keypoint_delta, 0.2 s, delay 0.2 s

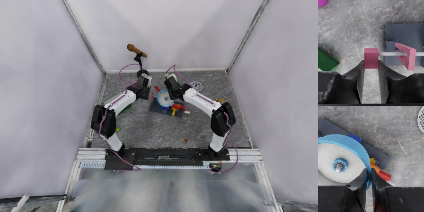R 65 804 543, -6 76 65, 96 -12 24, 8. L -142 836 568, 9 78 62, 96 11 -27, 22. Camera 971, -4 87 50, 100 5 0

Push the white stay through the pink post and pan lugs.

R499501500507498501491500497 L501491514479513483521519472
